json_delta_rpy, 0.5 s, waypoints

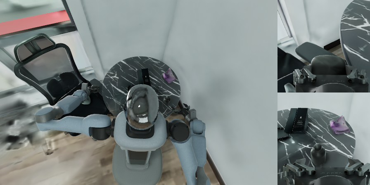R 298 -321 153, 78 25 -58, 29 -96 -1, 103. L 514 453 15, 66 -11 -74, -16 -99 0, 80. Camera -193 11 1282, 47 0 -88, 3 -100 1

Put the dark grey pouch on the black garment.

{"left": {"position": {"x": -79.9, "y": 161.9, "z": -85.2}, "rotation": {"roll": 0.4, "pitch": 0.3, "yaw": 27.1}, "grip": 0.37}}
